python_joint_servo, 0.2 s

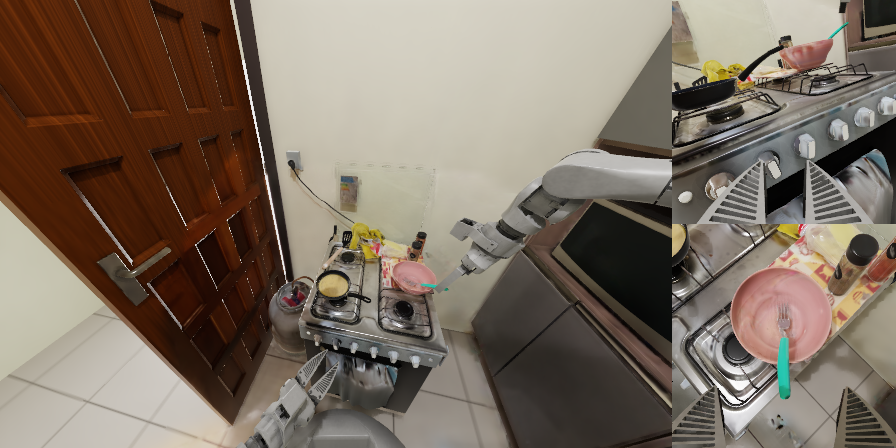R joints 73 -82 -129 -113 80 -66 12, 485 -348 178, 23 16 -96, 57 -82 0, 119. L joints 84 33 26 -89 4 -34 3, 339 41 -24, 77 -60 -22, -64 -74 -21, 38. Base. Camera 51 25 665, 85 -1 -53, 0 -100 0
right.servo_j([1.281, -1.426, -2.249, -1.972, 1.396, -1.157, 0.217])
right.gripper.move(0.119)
left.servo_j([1.475, 0.577, 0.458, -1.553, 0.066, -0.587, 0.048])
left.gripper.move(0.038)
base.move(0.000, 0.000, 0.000)

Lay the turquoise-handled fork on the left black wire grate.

right.servo_j([1.266, -1.419, -2.255, -1.975, 1.388, -1.131, 0.205])
right.gripper.move(0.112)
left.gripper.move(0.040)
